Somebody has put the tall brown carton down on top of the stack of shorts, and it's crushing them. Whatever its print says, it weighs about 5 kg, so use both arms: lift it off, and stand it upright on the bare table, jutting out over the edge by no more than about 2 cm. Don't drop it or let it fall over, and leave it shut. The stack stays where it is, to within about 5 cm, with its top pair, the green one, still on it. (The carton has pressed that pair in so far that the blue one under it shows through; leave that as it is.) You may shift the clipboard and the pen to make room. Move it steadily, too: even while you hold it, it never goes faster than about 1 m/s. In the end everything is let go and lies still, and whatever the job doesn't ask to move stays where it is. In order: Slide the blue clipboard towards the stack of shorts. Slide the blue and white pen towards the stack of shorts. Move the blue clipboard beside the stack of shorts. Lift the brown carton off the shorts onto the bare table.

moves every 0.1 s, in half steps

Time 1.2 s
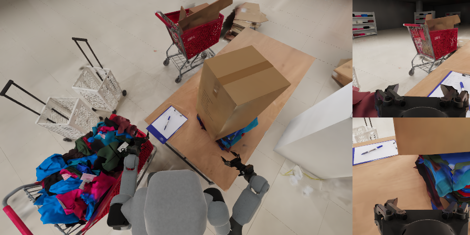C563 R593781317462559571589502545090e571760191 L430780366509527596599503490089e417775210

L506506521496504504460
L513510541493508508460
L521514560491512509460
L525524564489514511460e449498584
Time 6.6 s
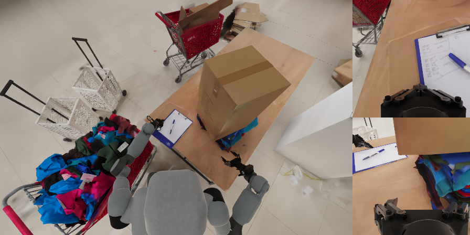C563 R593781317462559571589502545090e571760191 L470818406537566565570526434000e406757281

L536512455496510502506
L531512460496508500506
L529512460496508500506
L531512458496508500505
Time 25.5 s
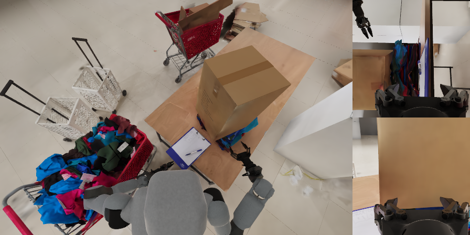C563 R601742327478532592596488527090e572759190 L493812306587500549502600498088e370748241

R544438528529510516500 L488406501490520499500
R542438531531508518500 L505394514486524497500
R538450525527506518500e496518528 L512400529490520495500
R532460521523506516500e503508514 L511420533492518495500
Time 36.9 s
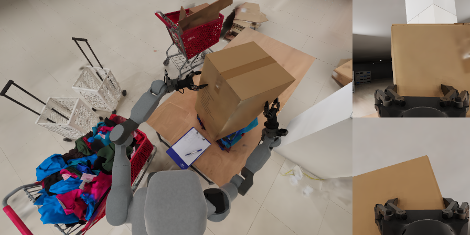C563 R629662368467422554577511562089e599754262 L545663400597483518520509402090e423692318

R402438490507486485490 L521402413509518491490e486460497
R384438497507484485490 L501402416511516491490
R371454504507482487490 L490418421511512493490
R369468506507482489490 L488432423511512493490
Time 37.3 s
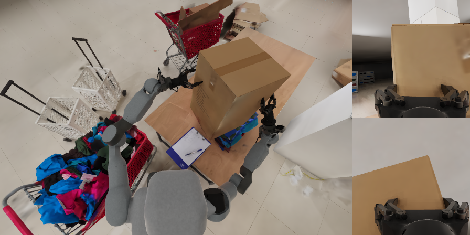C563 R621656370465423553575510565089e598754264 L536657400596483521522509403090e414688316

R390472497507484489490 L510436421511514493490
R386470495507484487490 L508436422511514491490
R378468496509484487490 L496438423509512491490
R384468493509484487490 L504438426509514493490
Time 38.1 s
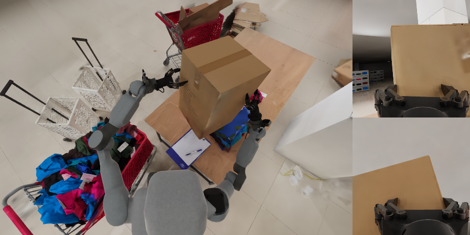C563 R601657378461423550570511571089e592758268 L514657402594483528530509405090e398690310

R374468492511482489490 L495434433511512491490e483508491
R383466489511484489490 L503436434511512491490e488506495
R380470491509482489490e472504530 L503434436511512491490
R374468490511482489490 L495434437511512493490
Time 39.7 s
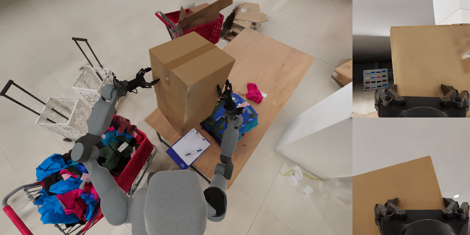C563 R560657394452424544558510581089e577759282 L470657405589483542544509411090e377695296

R379468481507480487490 L506436450513512493490
R377470482505480484490 L506434452513512493490e500504500
R373466484505478482490 L500434454513510493490e498506498
R381464479507480485490 L508436452513512493490
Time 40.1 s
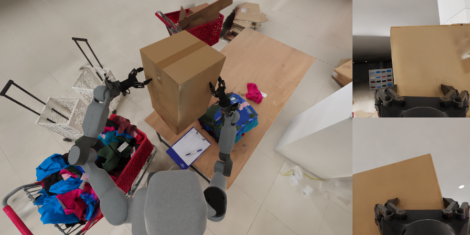C563 R549657399446428544554510583089e576757286 L459657405587483546548509412090e373697292

R379466479505480482490 L506434454513512493490
R373464480504478480490 L499436456512510495490
R386462475505480482490 L510434455512512495490
R384464473505480482490 L509436457513512493490
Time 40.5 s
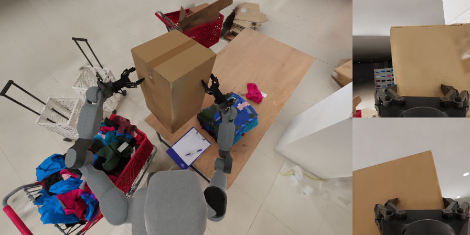C563 R538657403438435545551511585089e576753290 L448657406585483549551508414090e370697289

R380464475504478480490 L503436458513510493490
R388462469507480485490e473478540 L514436455513512493490
R392480467505480484490e469484534 L517452457515512493490
R392494469503478482490 L517470461515512493490
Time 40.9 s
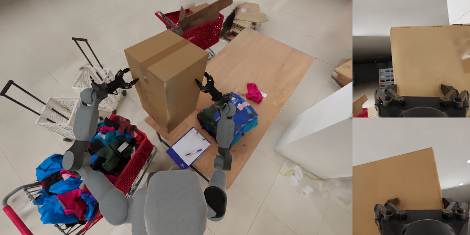C563 R528660407430444545548511587089e575750294 L439660407584483552554508416090e368698286

R398508466504478478490 L521494462514512495490
R413518461504478478490 L533504462514514495490e504534500
R433498457507482485490e485494515 L553484462512516495490e509526509
R441496455507484487490e481498513 L561484463513516493490
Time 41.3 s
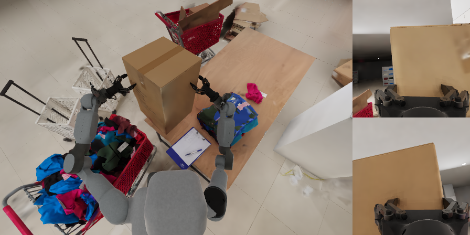C563 R523672409422458546546510588089e577749295 L433672408582484554556508417090e366704283

R446496450507482489490 L561486459515518491490
R446488452509482493490 L561472459515518491490
R447500456507482492490 L563482461513516493490
R445510454507482489490 L563492461515516493490
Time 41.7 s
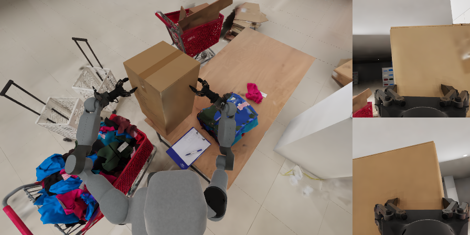C563 R522679409418466546545510589089e578749294 L432681407582483554556508418090e366707282

R447498456507484492490e485502507 L565482463515516493490
R447502458506484494490e479506506 L567488465513518493490
R447504458508484497490 L567490465515518493490
R447490458510484497490 L567478465515516493490
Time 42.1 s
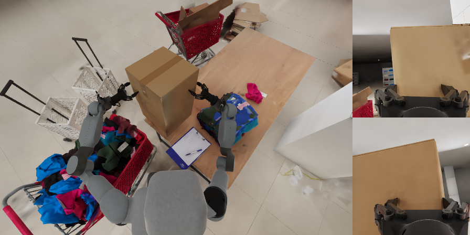C563 R521690409415474546545510589089e579750292 L432692407582483554556508418090e366711280

R449498460508484499490 L571488465513516493490e517528511
R451506458510484499490e478512502 L571494463515518493490e519534512
R453494458510484501490e473512506 L573478466515518493490
R455494460510486505490 L575478464513518491490
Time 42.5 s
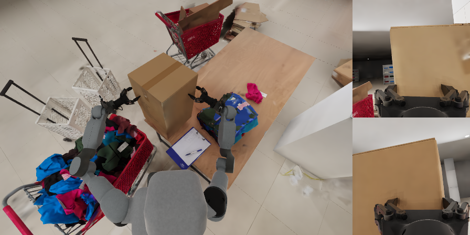C563 R522700409414479546545510589089e579752290 L432702407582484555556508418090e367716279

R459494457511486507490 L579480460517518489490
R461502457512486505490 L584490458515518491490
R461504461512486505490 L583492460513516491490
R459494463513486507490 L583480462515516491490
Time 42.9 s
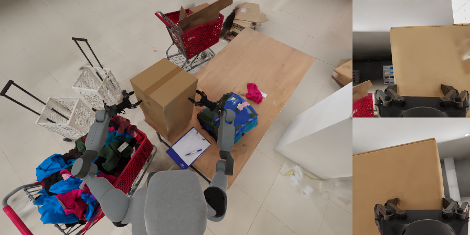C563 R523711408414479546545509589089e579755287 L434713405582483555557508418090e367720278

R457484465513486507490e472512504 L581470464515518491490
R454480468510486507490 L577466470513518493490
R450482472508488507490 L574470472511518493490
R448494476506488502490 L568482473508516495490
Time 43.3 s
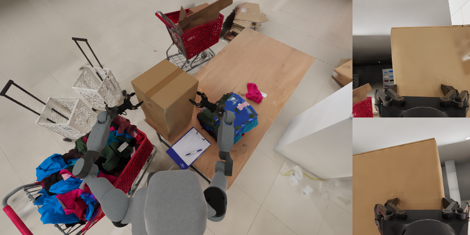C563 R524713407414477545545508589089e578756286 L435715405582480554556509418090e368722277

R447504480502488502490 L566492473504516496490
R447510484500488500490 L564498475502516498490
R445506486498488500490 L564496477502516498490
R445510488498490500514 L562500477500514500514
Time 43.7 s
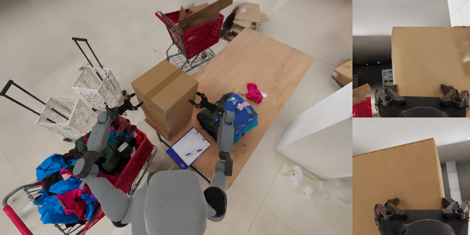C563 R524715407414477545544507589090e577756286 L435717404582480554556509418090e368723277

R447514488496490500500 L562502479500514500500
R449514490496490500500 L562502477500514500500e515516511
R451518490496492498500 L560502477500514500500e515516509
R453522490496492498500 L560502479500514500500
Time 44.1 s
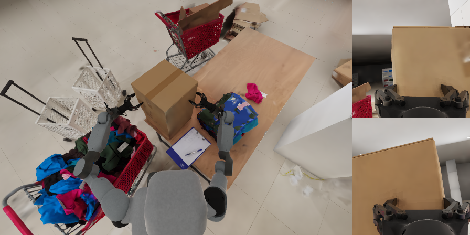C563 R523715408414477545544508589092e577756286 L435717404582481554556509418090e369724277

R453526488496492498500 L558506478500514500500
R453528490496492498500 L558510478500514500500
R450532492494492498500 L558514478498514502500
R450530494494492496500 L558514478498514502500
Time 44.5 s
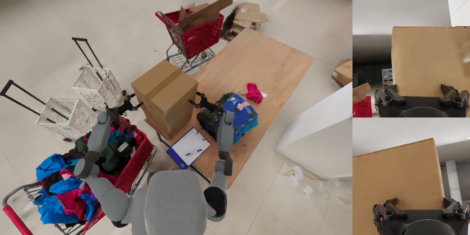C563 R523715408414477545544508589092e577756286 L435717404582480554556509418090e369724277

R450530494494492496500 L558512478498514502500
R450530494494492496500e475508506 L558512478500514502500
R450528494494492498500e476508504 L560514479500514502500
R448528494494492498500 L560514479500514502500
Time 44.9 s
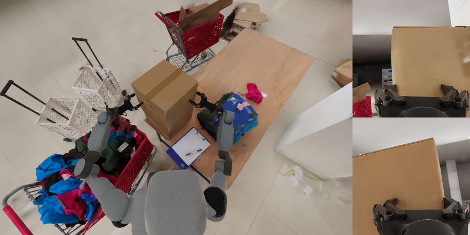C563 R523715408413477545544508589092e577756287 L435717404582480554556509418090e369724277

R500500500500500500500 L500500500500500500500
hold
R496502500 L504502498
R496504500 L506502498
R496502500 L506502498
R494502500 L506502498
R496502500 L506502498
R496502500 L506502498
R496502500 L506500498
R496502500 L506500498
R496502500 L506502498
R496502500 L506502498
R508498501 L492500497
R522494500500502500500 L476498498500498500500
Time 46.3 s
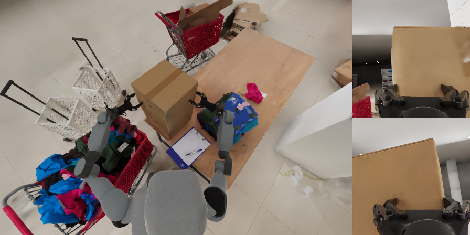C563 R524715408413477544544508590092e577756287 L434717404582480553556509417090e369724277

R544486495 L456490493
R561480491 L441482485
R571464488 L431466485
R575454488 L427454484
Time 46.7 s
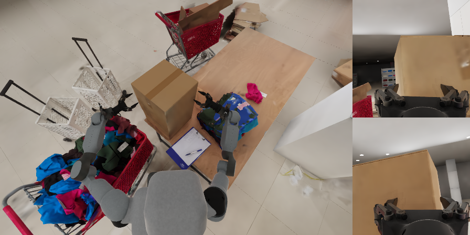C563 R534711406413478545544508589090e582754286 L424714401582481553555509417090e366722274

R567446489 L437446487
R555446492e548468496 L447450490
R532466497e535478495 L470468496
R516490501 L484486501
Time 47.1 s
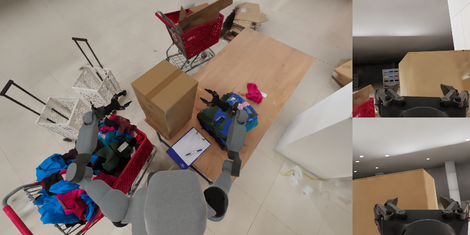C563 R542704404414477545545508589090e588749285 L417706399582481554556509418090e363718272

R504498500 L494496502
R502496500 L494498502
R504496500 L494498502
R504496500 L496498502
R504496500 L496498500
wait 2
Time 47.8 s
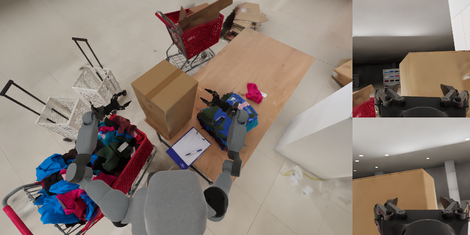C563 R543704404414478545545508589090e588749285 L416706399582480554556509418090e363718272

hold
hold
hold
hold
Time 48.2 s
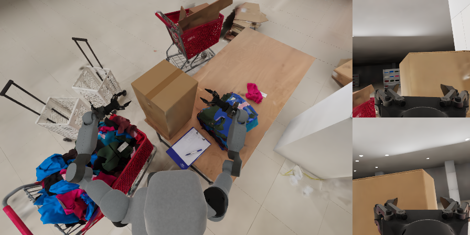C563 R543703404414478545545508589090e588749285 L416706399582480554556509418090e363718272

hold
hold
hold
hold
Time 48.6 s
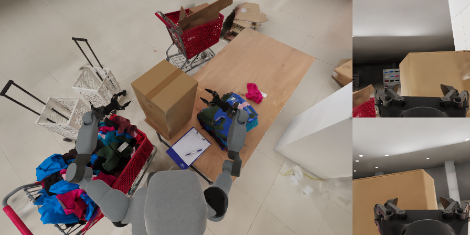C563 R543703404414478545545508589090e588749285 L416706399582480554556509418090e363718272

hold
hold
hold
hold
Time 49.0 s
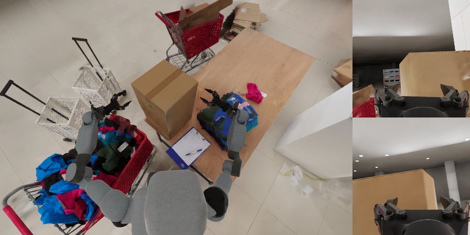C563 R543703404414478545545508589090e588749285 L416706399582480554556509418090e363718272

done
